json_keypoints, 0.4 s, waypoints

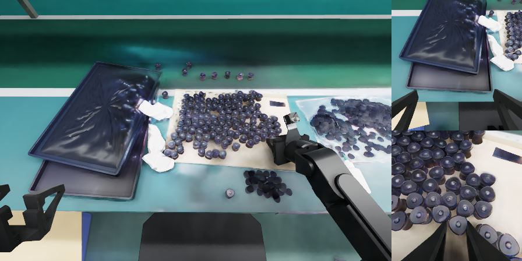R 465 -218 20, 68 20 -70, 28 -96 0, 26. L 277 323 200, 71 0 -70, 0 -100 0, 99. Base. Camera 218 25 522, 49 1 -87, 0 -100 -1
{"right": {"points": [382.9, -242.2, 104.8, 458.5, -196.4, 20.4, 471.3, -240.1, 20.5]}, "left": {"points": [191.8, 322.4, 284.3, 277.1, 262.9, 199.7, 276.8, 382.4, 199.8]}, "base": [0.0, 0.0, 0.000]}

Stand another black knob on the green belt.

{"right": {"points": [385.4, -242.6, 104.6, 463.2, -204.5, 20.3, 471.7, -233.2, 20.4]}, "left": {"points": [191.8, 322.4, 284.3, 277.3, 263.0, 199.8, 276.9, 382.3, 199.9]}}
